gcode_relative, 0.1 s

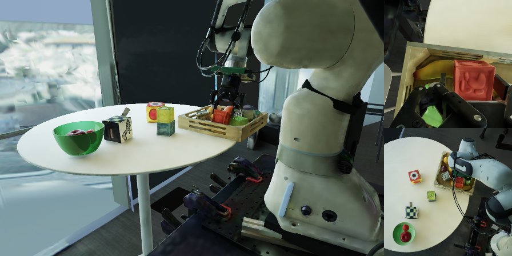R 391 -341 74, -2 45 -89, 99 13 5, 73. Camera -82 476 325, 58 -75 -31, -79 -61 0

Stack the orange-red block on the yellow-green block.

G91 G1 X-0.1 Y0.1 Z0.4 A0.0 B0.0 C0.0 S72.6
